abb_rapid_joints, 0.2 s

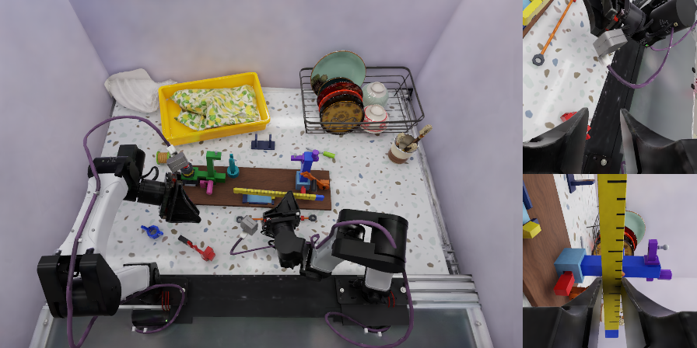R joints 74 103 21 72 63 -77, 243 -72 114, 98 18 -9, 10 -6 99, 18. L joints 2 70 56 -80 65 51, 155 167 200, 1 -91 -42, -73 -29 62, 34. Camera -159 8 966, 49 -1 -87, 0 -100 1
T_ROB_R: MoveAbsJ [73.7,103.0,21.0,71.8,62.7,-76.7], vmax, fine, tool0;
T_ROB_R: g_MoveTo 17.8;
T_ROB_L: MoveAbsJ [2.3,70.0,56.1,-79.6,64.9,50.7], vmax, fine, tool0;
T_ROB_L: g_MoveTo 33.6;

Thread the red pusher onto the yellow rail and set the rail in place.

T_ROB_R: MoveAbsJ [73.8,103.3,21.3,72.5,63.0,-77.7], vmax, fine, tool0;
T_ROB_R: g_MoveTo 2.7;
T_ROB_L: MoveAbsJ [-0.1,69.8,57.4,-86.6,58.6,64.4], vmax, fine, tool0;
T_ROB_L: g_MoveTo 38.7;
